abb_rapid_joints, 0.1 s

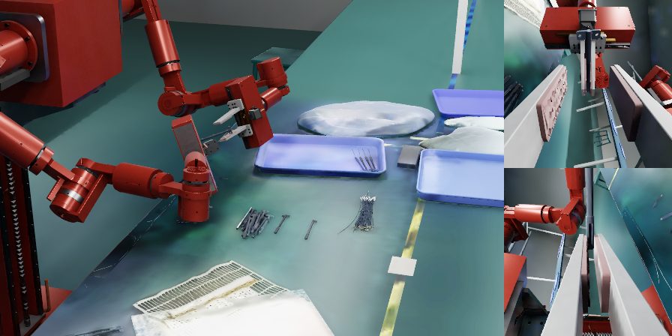R joints 137 -106 -59 -54 47 126 -22, 338 -38 161, -37 91 -17, 34 -3 -94, 4. L joints -114 -107 89 -86 -75 101 0, 386 31 176, -19 -98 -3, -35 4 94, 33. Camera 970 -1670 831, -27 88 -39, 96 29 0
T_ROB_R: MoveAbsJ [137.1,-106.1,-58.9,-54.0,46.9,125.8,-21.7], vmax, fine, tool0;
T_ROB_R: g_MoveTo 4.3;
T_ROB_L: MoveAbsJ [-114.3,-107.3,88.9,-85.7,-74.7,101.0,0.5], vmax, fine, tool0;
T_ROB_L: g_MoveTo 33.3;

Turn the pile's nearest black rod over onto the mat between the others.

T_ROB_R: g_MoveTo 0.0;
T_ROB_L: MoveAbsJ [-114.2,-107.0,89.2,-85.9,-74.8,100.7,-0.2], vmax, fine, tool0;
T_ROB_L: g_MoveTo 32.2;
